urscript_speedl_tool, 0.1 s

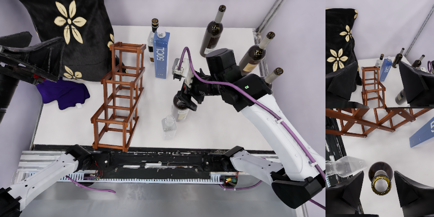R 69 578 255, -73 64 23, 30 0 95, 66. L -239 283 243, 30 -19 94, 92 -21 -34, 84. Camera 830, 0 94 33, 100 0 0

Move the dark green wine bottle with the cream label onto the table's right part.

speedl(in_tool([-0.001, 0.001, -0.004, 0.00, 0.00, 0.00]), a=5) # right
rq_move(58) # right
speedl(in_tool([0.000, 0.000, 0.000, 0.00, 0.00, 0.00]), a=5) # left
rq_move(0) # left
